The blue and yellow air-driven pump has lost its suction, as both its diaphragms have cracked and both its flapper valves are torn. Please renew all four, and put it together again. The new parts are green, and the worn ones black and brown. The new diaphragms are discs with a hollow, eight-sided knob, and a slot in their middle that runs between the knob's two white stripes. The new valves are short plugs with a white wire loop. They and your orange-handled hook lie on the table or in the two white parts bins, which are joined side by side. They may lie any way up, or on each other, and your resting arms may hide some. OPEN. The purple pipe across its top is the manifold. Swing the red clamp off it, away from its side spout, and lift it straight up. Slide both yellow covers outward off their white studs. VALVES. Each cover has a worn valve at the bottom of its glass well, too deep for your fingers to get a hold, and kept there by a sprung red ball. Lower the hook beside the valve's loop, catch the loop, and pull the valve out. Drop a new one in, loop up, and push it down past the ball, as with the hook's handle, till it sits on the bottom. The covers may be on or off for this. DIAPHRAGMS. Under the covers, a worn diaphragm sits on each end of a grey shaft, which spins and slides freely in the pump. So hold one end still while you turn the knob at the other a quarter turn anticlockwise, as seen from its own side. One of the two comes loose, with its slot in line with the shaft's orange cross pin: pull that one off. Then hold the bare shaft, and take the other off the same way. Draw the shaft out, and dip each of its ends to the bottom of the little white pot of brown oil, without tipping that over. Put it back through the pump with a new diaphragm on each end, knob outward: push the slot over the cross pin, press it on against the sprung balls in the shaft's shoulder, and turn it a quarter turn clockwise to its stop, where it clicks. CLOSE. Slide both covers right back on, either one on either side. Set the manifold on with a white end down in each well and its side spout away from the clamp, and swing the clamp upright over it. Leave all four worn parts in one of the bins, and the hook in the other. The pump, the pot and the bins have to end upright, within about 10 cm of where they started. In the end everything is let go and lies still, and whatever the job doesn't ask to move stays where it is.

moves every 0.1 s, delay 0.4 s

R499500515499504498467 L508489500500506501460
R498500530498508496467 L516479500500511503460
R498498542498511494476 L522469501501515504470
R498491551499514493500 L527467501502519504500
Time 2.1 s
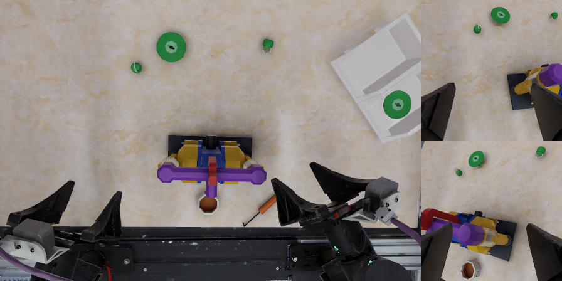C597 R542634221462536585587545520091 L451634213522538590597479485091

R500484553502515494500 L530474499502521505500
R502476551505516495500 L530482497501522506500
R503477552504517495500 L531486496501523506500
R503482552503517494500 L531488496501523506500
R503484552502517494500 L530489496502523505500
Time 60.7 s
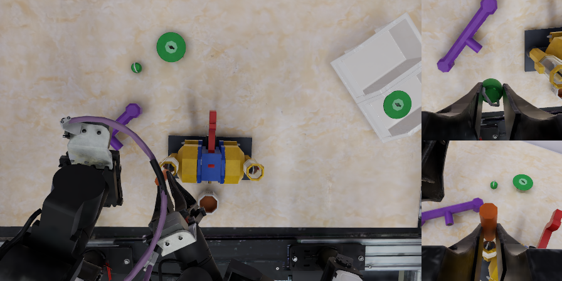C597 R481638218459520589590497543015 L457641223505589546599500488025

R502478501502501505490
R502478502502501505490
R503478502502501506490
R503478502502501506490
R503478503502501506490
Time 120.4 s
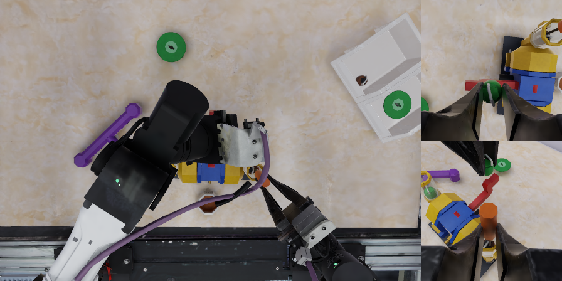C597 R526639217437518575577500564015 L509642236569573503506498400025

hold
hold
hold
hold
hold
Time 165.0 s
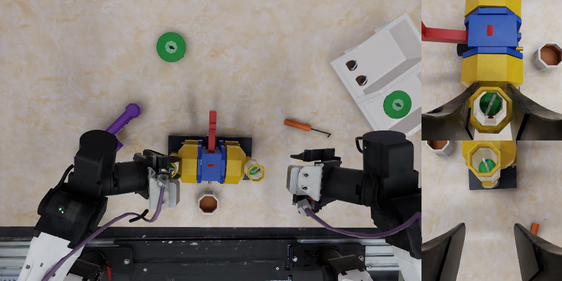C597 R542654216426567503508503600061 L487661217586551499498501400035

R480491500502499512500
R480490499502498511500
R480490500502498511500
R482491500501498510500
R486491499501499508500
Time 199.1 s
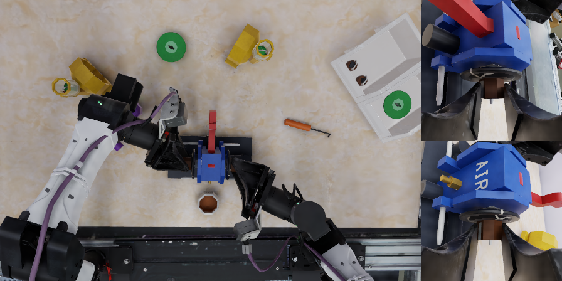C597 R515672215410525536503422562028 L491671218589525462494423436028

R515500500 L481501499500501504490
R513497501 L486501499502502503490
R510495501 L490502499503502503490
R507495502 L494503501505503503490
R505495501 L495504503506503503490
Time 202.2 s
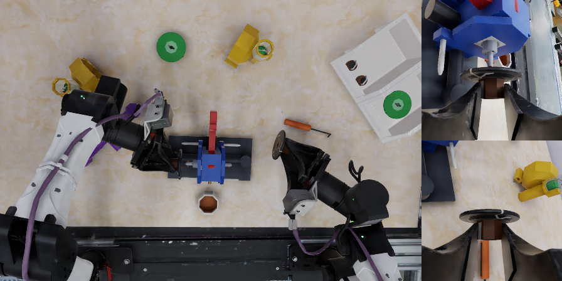C597 R545669227422532553527440575028 L484671217588528462497423436028

R524501522486515502490
R529499526486518502490
R530500525485518503490
R526501522487516503490
R531499526486518503490
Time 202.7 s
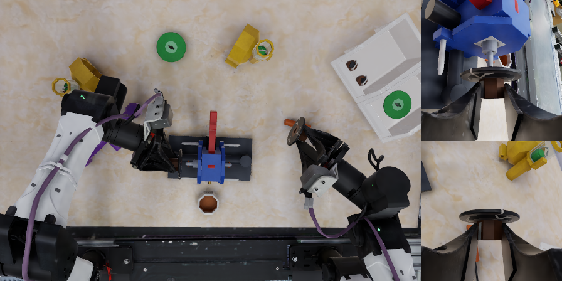C597 R555666237431537563543451576028 L484671217588528462497423436028

R531499525485519503490
R526500522487516502490
R530499525487518502490
R531501524485519503490
R526501522487516503490
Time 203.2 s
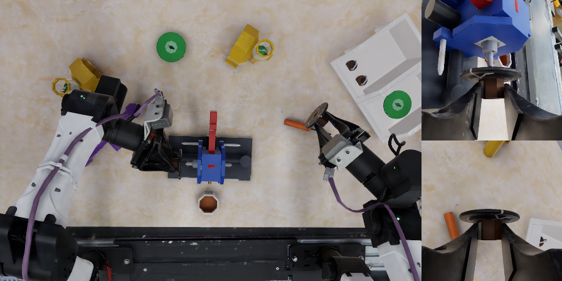C597 R564665245442544568557462573028 L484671217588528462497423436028

R531499525487518503490
R532500524486519503490
R527501520487516502490
R530500523487518502490
R532501522485520503490
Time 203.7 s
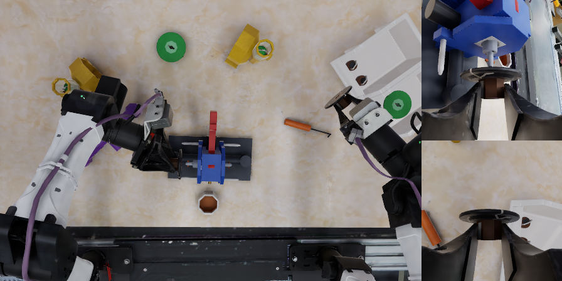C597 R575663254454551572571473565028 L484671217588528462497423436028

R527502519487517503490
R531501522487519503490
R532502521485520503490
R527501519487517502490
R531501521487518502490
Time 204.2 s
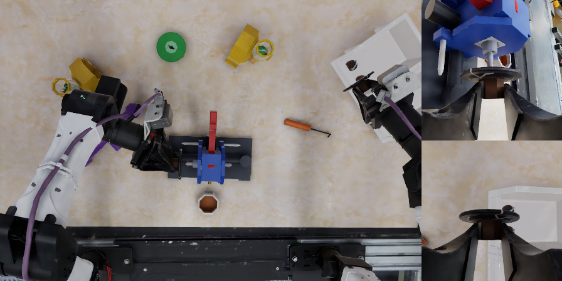C597 R585661263466560573583482553028 L484671217588528462497423436028

R533503518485520502490
R527503516487517502490
R531503519486519502490
R531504517484520503490
R526503515486517503490
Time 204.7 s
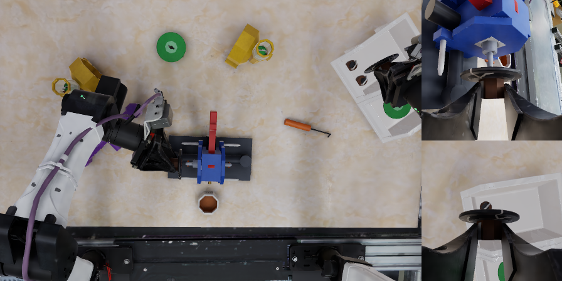C597 R595659271477568570592491539028 L484671217588528462497423436028

R528509514486517502490
R525517507485517503490
R523516509487516502490
R517522504490512501490
R509525496492508501490
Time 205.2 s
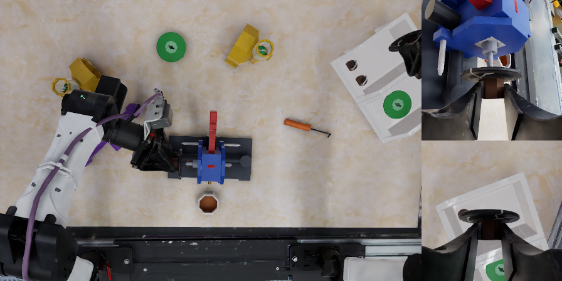C597 R606657281488575565598497522028 L484671217588528462497423436028

R504523495494505500490
R503522498496504500490
R504519500498503499490
R504518503499503499490
R504517503500503499490
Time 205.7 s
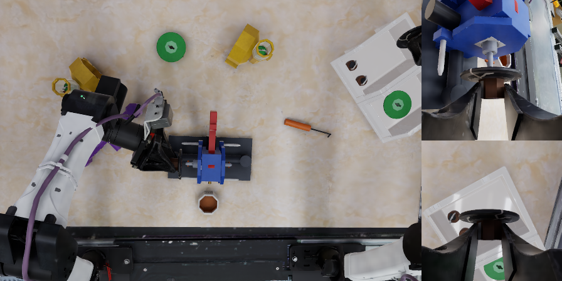C597 R611662283493581558599501511028 L484671217588528462497423436028

R504514504500503498490
R504513504500503498490
R505509504501503498490
R504507505
R504506503
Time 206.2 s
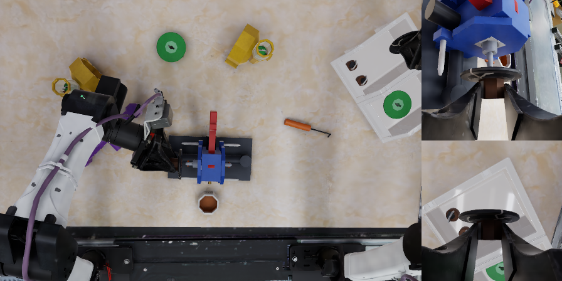C597 R611667282492582556599502511028 L484671217588528462497423436028

R503503503
R503503503
R503503503
R503502502
R502502502
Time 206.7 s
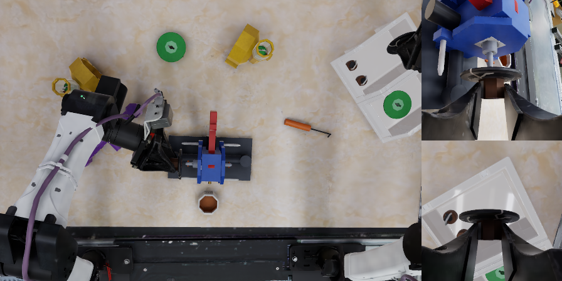C597 R611669282493582557599501510028 L484671217588528462497423436028

R500502501
R499502500
R499503500
R499503500
R499502500
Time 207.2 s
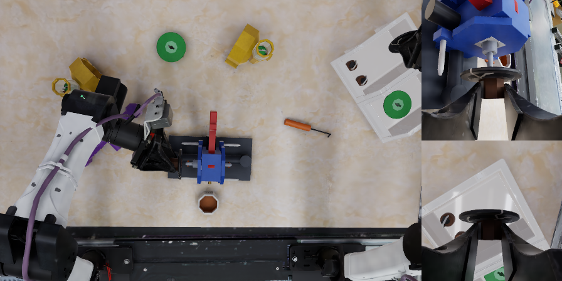C597 R612669283496582557600500508028 L484671217588528462497423436028

R499502500
R499502500
R500502500
R500502500
R500502500
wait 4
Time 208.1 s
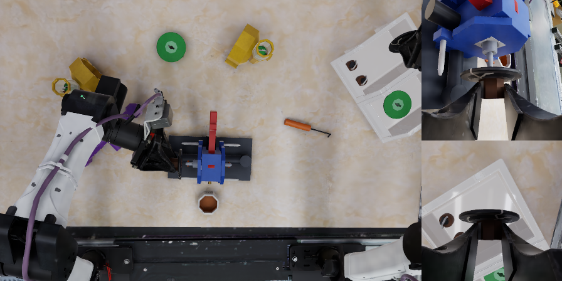C597 R612670283496582557600500507028 L484671217588528462497423436028

R500508501
R499515502
R499517503
R499520502
R501518503
R501516503
R501511503
R500510503
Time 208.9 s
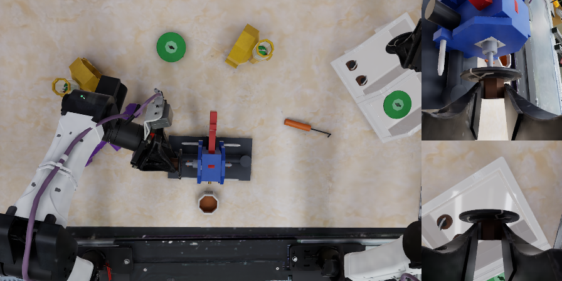C597 R612674283496583556600500507028 L484671217588528462497423436028

R500510502
R500511502
R500512501
R500512501
R500509501
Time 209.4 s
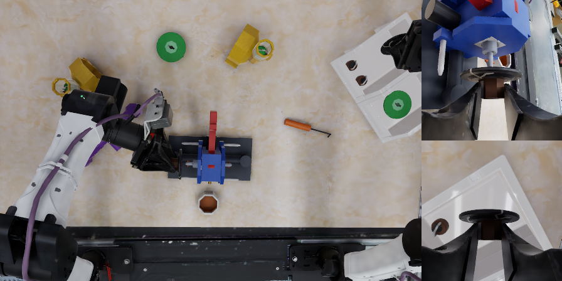C597 R612678283496582556600500507028 L484671217588528462497423436028

R500506501
R500504501
R500503501
R499503500
R499503500
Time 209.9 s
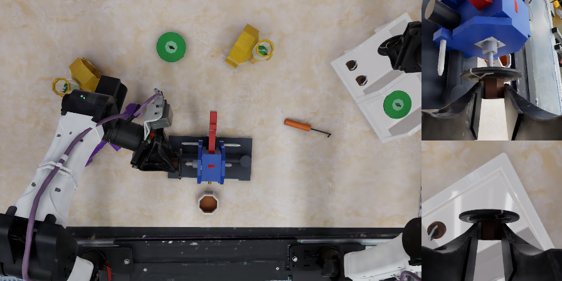C597 R612681283496582556600500507028 L484671217588528462497423436028

R499502500
hold
hold
hold
hold
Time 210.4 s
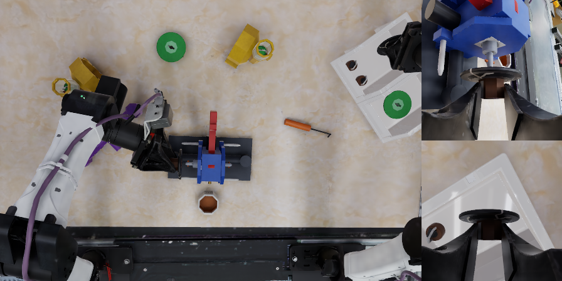C597 R612681283496582557600500507028 L484671217588528462497423436028

hold
R500500499499500500514 L486496500507500500490
R500500499499500500514 L471491500513500500490
R500500499499500500513 L470491500513500500490
L470483496518502502490
L476476492522504504490
R500487499 L478471489526506505490
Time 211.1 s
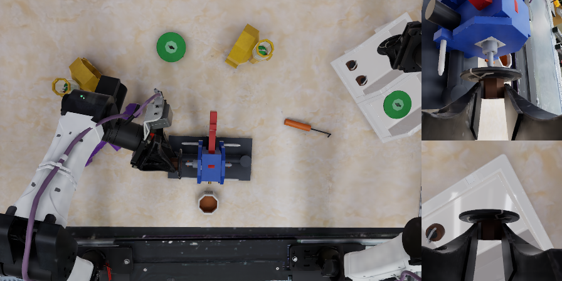C597 R612681284496582557600500507039 L482671218589528463496425434028

R500473500 L477469490528505506490
R499460500500499501500 L476472492528505506490
R499452501 L475476492527504506490
R486459490500498506540 L476480493525504506490
R473467479498497510540 L478482492523504506490
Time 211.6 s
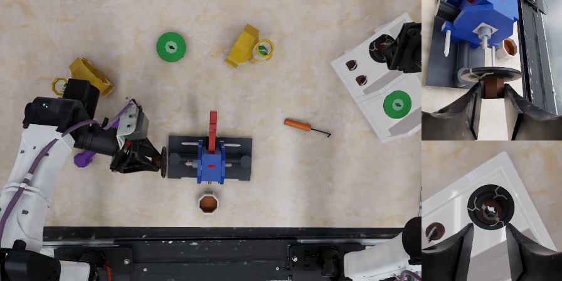C597 R612681283496583556600500507041 L474662219589535472496445417028

R468474474497496512538 L481486492519503506490
R461469471498496515511 L482487492518503506490
R456463472501496516507 L482488492517503506490
R451464472502495518500 L482487493518503506490
R448466471501495519500 L483486494518502506490
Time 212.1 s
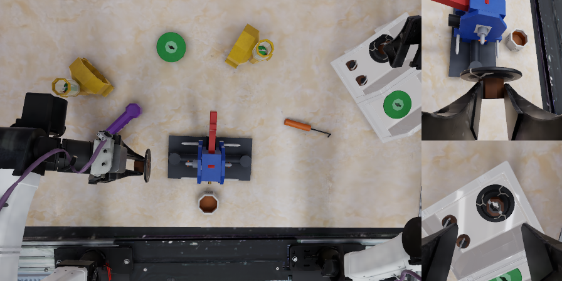C597 R609672282490584554599506509083 L467652219588544483495473404028

R448468472501494520500 L484485494518503506490
R449470472501495520500 L485485494518502505490
R449471470501495520500 L488485495518503505490
R449470470501495520500 L492484497519503504490
R449468472502494520500 L495484497519504504490
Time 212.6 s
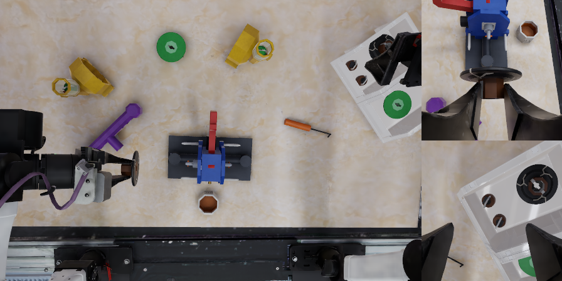C597 R596665273472581552596525513089 L463646219587549492494494400028

R450467474503494520500 L507484499518505503490
R450468474503494520500 L518485502517505502490
R451469474503495520500 L527486505516506501490
R451469474503495520500 L537491507511506500490
R451468474503495520500 L540495510506504499490
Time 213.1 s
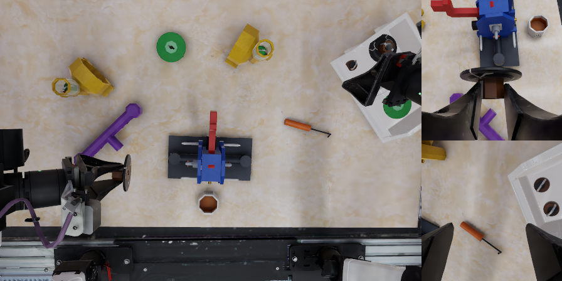C597 R580661262453575547588546515089 L461639218586550499491514401028

R451468474503494520500 L544499512502503498490
R452468474503494521500 L545500513501503498490
R452469474503494521500 L546502515499502497490
R453469474503494521500 L547502516499502497490
R453469474503494521500 L548499517500502496490
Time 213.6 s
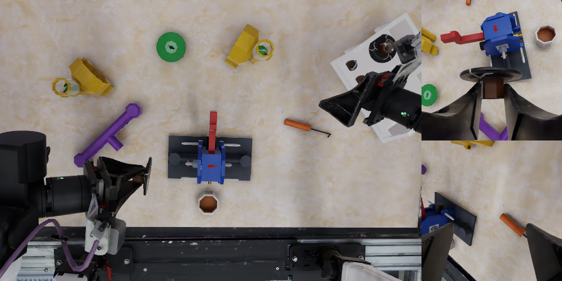C597 R564656252436564543575563517089 L475635218587549495480525405028

R453468474503494521500 L549495517501502495490
R454468474503495521500 L549492518502503495490
R455467474503495521500 L535491516503501495490
R455467474503495522500 L521490514504499496490
R457466475503494522500 L509491511504498497490
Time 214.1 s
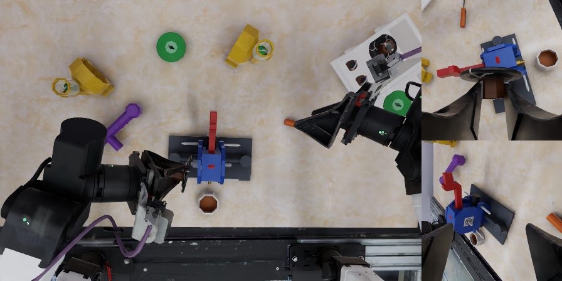C597 R548651243422550538559578519089 L492638219587547485473520406028

R457467475503494522500 L505490509504498497490
R458466475504494521500 L504491508504498498490
R460466476504495520500 L504491507504499498490
R471468482505496516500 L504492507504499498490
R476469486506497514500 L503493505504499498490
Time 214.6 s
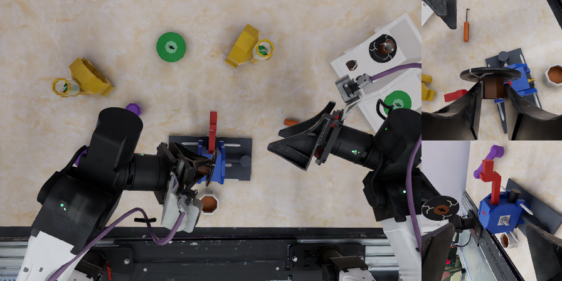C597 R532647233411532533539590518089 L500638221588545483472519406028

R481471488506498513500 L502497503
R481475486505498512500
R483478486505499510500
R486479490505500509500 L499501497
R489482493505501507500 L498501497
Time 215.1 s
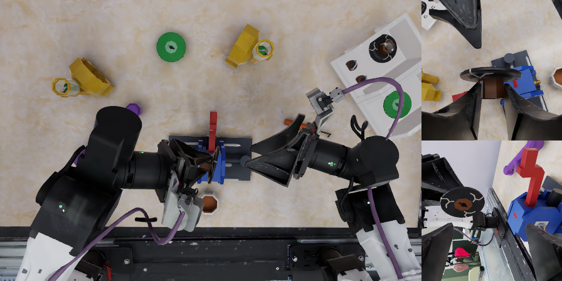C597 R521642227406517528522596518089 L501636223589543485474523406028

R491483494505501506500 L498501497
R491486494504501506500 L498501497
R491488493504501505500 L498502497
R491489494503501505500 L498503498
R494491496503501504500 L499503498
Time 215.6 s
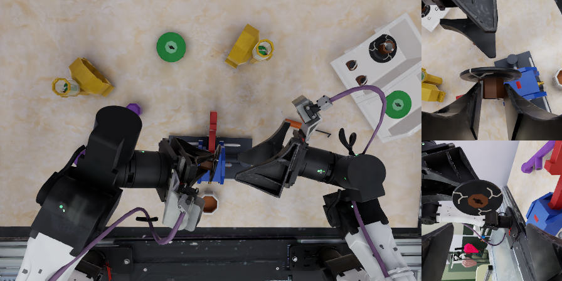C597 R515638223404508525513597519089 L502635224589543486474524406028

R497492498503502503500 L499503499
R499495499503502502500 L499502500
R499496499502502501500 L500502500
R499496499502502501500
R499496499502502501500
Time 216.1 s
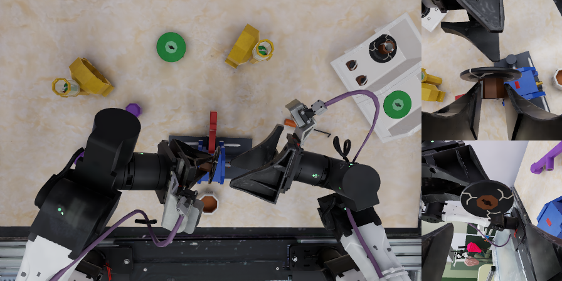C597 R513636221403504524509597520089 L501635223589543486474524406028

R499496499
R499496499
R500495499
R500495499
R500496499
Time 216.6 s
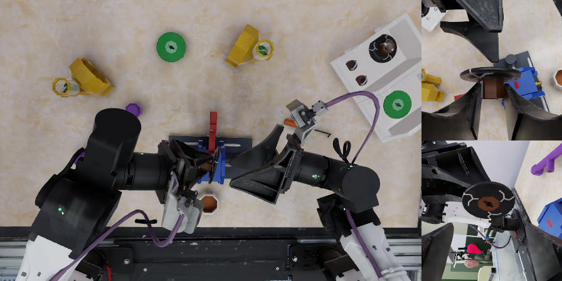C597 R513637221403503526509598520089 L501635223589543486474523406028

hold
hold
hold
hold
R491502503
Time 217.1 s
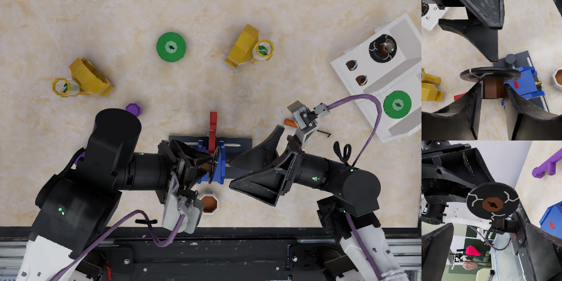C597 R513635221404502527508597522089 L501636223589543486474523406028

R484503505
R480504507
R481504511
R484501514
R487498514
R488496512
R489497511
R489497511
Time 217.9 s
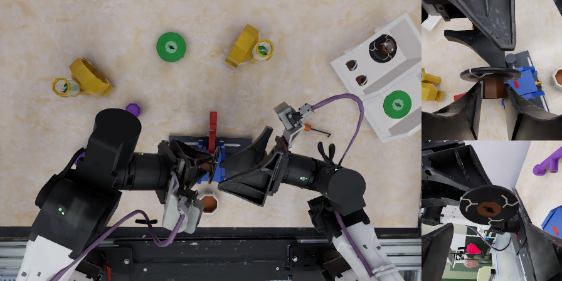C597 R507637221403503525509597521089 L501636223589543486474523406028

R488498511
R491498510
R494498509
R496498508
R497497508
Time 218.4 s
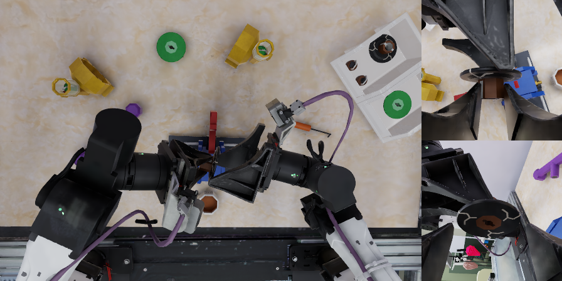C597 R503637222403503526509597521089 L501636223589543486474523406028

R497498507
R497498507
R498498506
R499499503
hold
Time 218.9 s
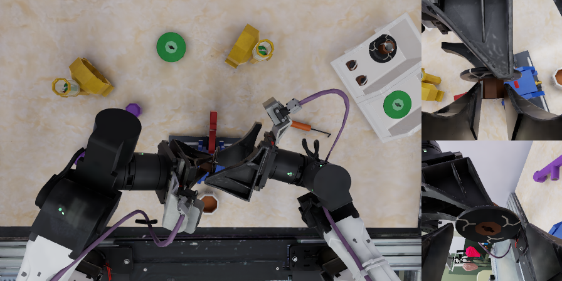C597 R502637223404503526509597521089 L501636223589543486474523406028

hold
hold
R500500500500500501460
R500500500500500501460
R500500500500500501460
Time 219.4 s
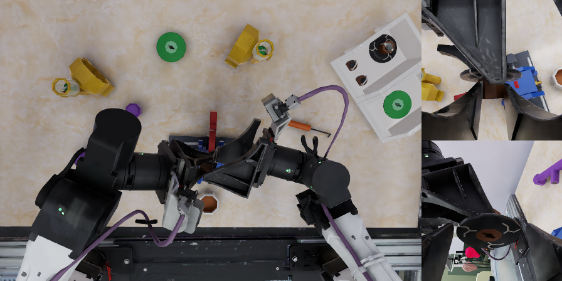C597 R502636224404503526509597522089 L501636223589543486474523406028

R500500500500500501460
R500500500500500500460
R500500500500500500460
hold
hold
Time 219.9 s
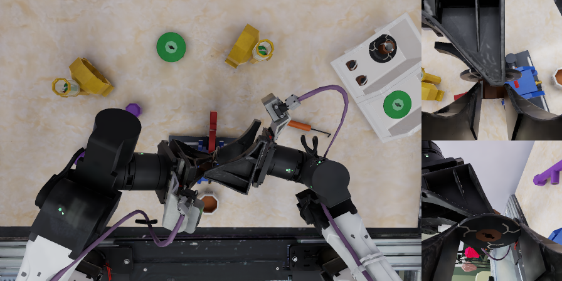C597 R501637224404502526508597522070 L501636223589543486474523406028

hold
hold
L500500500500500500520
L500500500500500500520
L500500500500500500519
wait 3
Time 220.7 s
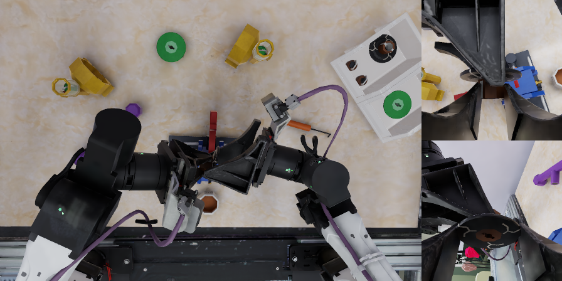C597 R501636225404502526508597522070 L501636223589543486474523406045

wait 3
L489499503
L481499505
L475499506
L480497506
L483495503
L487494500500503498500
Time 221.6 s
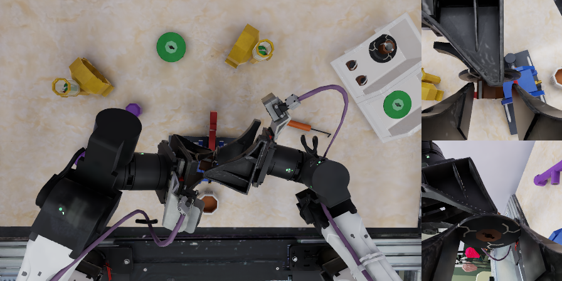C597 R501636225404502526508597522070 L500636223589544485473523406047

L487493500500503497500
L487493501500502497500
L488494500500502497500
L490494500
L490493500
